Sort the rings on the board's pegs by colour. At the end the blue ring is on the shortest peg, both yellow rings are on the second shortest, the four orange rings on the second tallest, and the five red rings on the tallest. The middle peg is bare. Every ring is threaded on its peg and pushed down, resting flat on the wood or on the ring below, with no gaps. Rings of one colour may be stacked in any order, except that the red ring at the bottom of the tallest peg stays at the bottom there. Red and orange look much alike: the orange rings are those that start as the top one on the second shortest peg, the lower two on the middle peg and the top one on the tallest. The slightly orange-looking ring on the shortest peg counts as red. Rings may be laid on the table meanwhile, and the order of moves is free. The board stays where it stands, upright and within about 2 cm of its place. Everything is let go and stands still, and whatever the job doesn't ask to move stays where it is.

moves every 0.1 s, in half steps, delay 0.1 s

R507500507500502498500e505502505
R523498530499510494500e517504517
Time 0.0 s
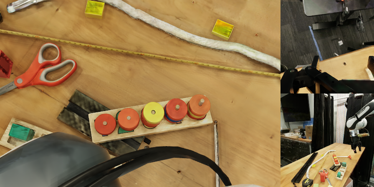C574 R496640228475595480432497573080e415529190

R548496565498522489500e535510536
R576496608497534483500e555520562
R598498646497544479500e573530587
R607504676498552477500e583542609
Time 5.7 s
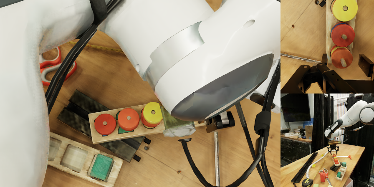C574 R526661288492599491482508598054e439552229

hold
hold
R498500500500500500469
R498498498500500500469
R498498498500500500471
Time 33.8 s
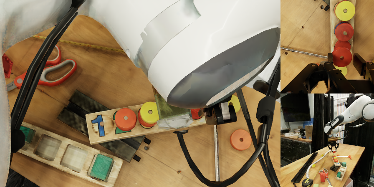C574 R525650287495599487484512598036e436549227

R506516513505496505490
R506512511
R505506509
R503502507
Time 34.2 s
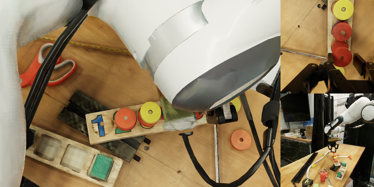C574 R526652289492599490482509598036e438550227

R499498504
R498496502
R496496497
R496498497
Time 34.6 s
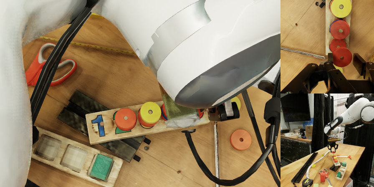C574 R526653290493599490481508598036e438551228

R497498495
R497498495
R497498495
R497498495
R497498495
R494500497
R494504499500498500490
R494502499
R494502499
R496502499
R496502499
R496502499
R496502499
R496502499
hold
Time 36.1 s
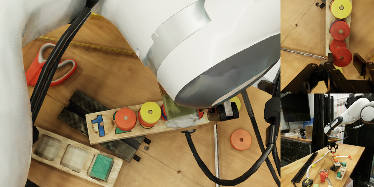C574 R526653290492599490481508598036e438551228

hold
hold
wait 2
R498504498
R498510498
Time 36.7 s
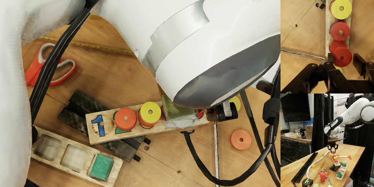C574 R525653290492599490481508598036e438551228

R499510496
R498508498
hold
hold
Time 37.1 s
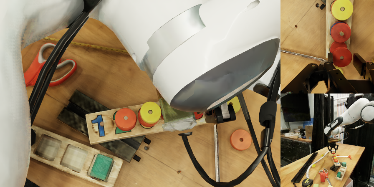C574 R525654289492599490481508598036e438551228

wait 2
R502502498
R504506499
R505516497
R507522495
R507528495
R507532497
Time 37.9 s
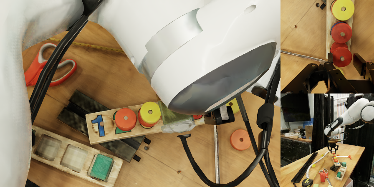C574 R525656289493599490481508598036e438551228

R506530499
R506530499
R506530501
R506530503
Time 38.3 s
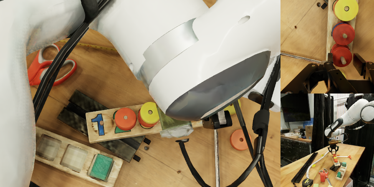C574 R525659288493599490480508598036e438551228

R505526505
R507524505
R507520505
R507516505
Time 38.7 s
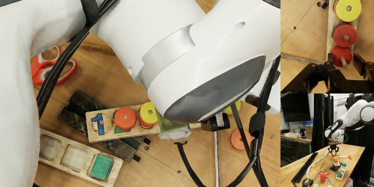C574 R525661287493599490480509598036e438551228

R507512505
R507512507
R507510507
R507510507
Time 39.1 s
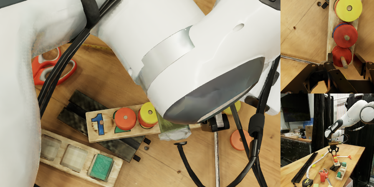C574 R525662287493599490480509598036e438552229

R507508505
R509504506
R507500505
R506498503
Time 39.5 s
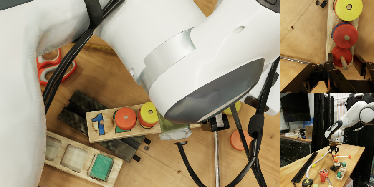C574 R525663288493599490481508598036e439552229

hold
hold
hold
R496498497
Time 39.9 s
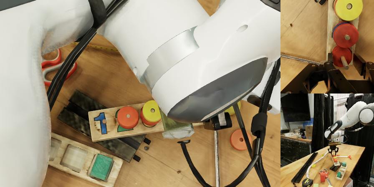C574 R526663288493599490481508598036e439553229

R496498497
R496498497
R496498497
hold
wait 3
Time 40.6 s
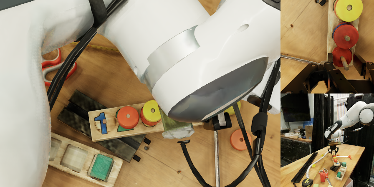C574 R526663288493599490481508598036e439553229

R500498500500500500518
R500498500500500500518
R500498500500500500518
R500498500500500500511
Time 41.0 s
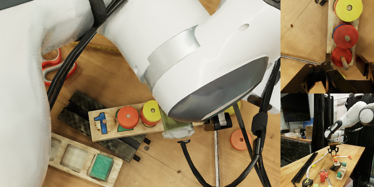C574 R526663288493599490481508598047e439553229

R500490500
R500482500
R492464501
R484446501
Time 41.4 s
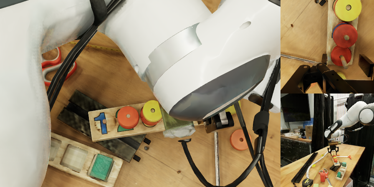C574 R526662289492599490480508598054e439553229

R464454496498502500500
R451466492
R443484489496504497500
R444496483496506497500
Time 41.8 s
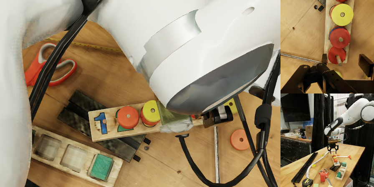C574 R523656290491599491480507598054e437550228

R453500480497506495500
R469506481497506493500
R481510483497506493500
R488516484497506491500
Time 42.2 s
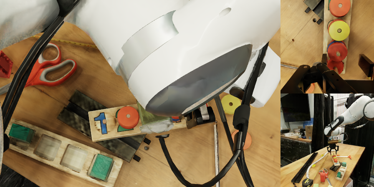C574 R517656289489599491480507598054e435548226

R492520487497504491500
R494520489497504491500
R493518491497504491500
R495512491497504491500
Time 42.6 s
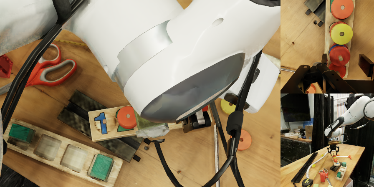C574 R516659288489599491481507598054e435547226

R497508493497504493500
R499504494497504493500
R499504494497504493500
R499504494497504493500
R499504494497504493500
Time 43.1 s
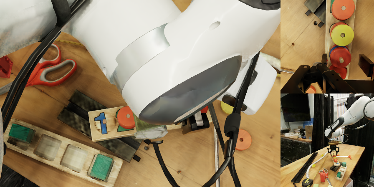C574 R516660288490599491481507598054e434547226

R499502496499504494500
R497500495
R497498495
R499494494
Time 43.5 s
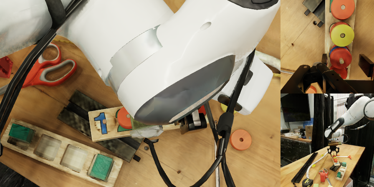C574 R516661288492599490483508598054e434547226

R501494496
R500496498
hold
hold
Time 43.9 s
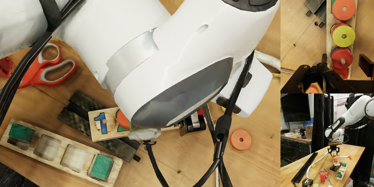C574 R516660287492599490483508598054e433546225

hold
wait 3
R500500500500500500469
R498498498500500500469
R498498498500500500471
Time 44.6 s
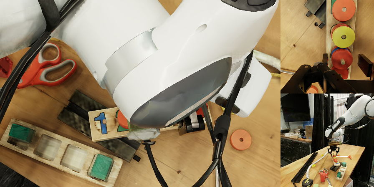C574 R515660287492599490483508598052e433546225

R498498498500500500480
R498500500500498500487
R498500500500498500487
R498500500500498500487
hold
R498494498498500502490
R498490498
R498480498
R500472500
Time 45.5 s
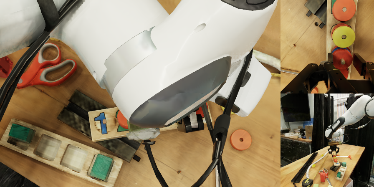C574 R515659287493599490483509598036e433546225

R500462500
R500456502
R501452504
R503450505
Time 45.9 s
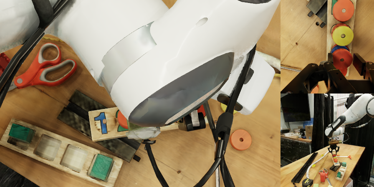C574 R515655287493599490482508598036e432545224

R503452505
R503452505
R519456509
R535458512
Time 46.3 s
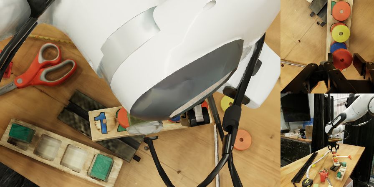C574 R516649287493599491482508598036e432544223

R546480514
R555502513
R555520513498500502490
R551528512
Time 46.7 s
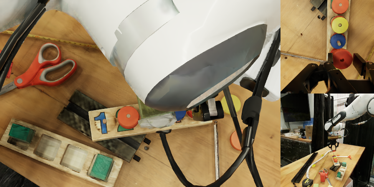C574 R520645288494599491483508598036e433545223

R538526514
R528524515
R518522515
R512522512501498504490
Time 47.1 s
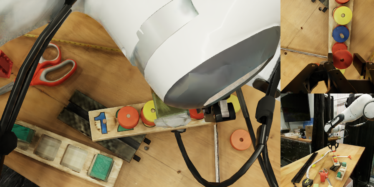C574 R524648288494599489484510598036e435548226

R512524512503498505490
R512524512503498505490
R512524514503498505490
R510520514505498505490
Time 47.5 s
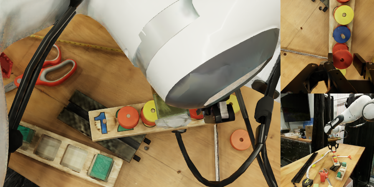C574 R525650288494599488484511598036e436549227

R510514514505498505490
R510510514505498505490
R510508516505498505490
R510508516505498505490
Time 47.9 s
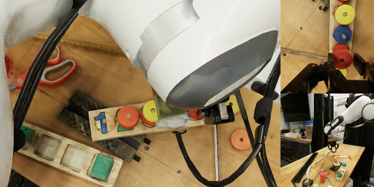C574 R525651288494599488484511598036e436549227

R510508516505498505490
R510508514504498503490
R507506509
R503504507
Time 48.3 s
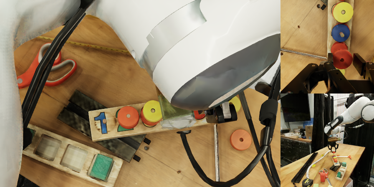C574 R526652289493599490483509598036e437550227

R499502504
hold
R496498499
R496496497
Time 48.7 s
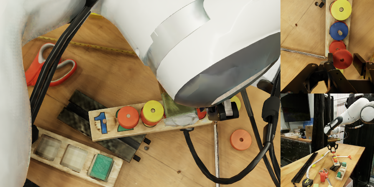C574 R526653290493599490483509598036e438551228

R496496497
R496498497
R497498495
R496498497
R496498497
R498498498
hold
R498500498
R499502496
R499502496
R499502496
R498502498
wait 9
R500504500
R498510498
R498510498
R500508500
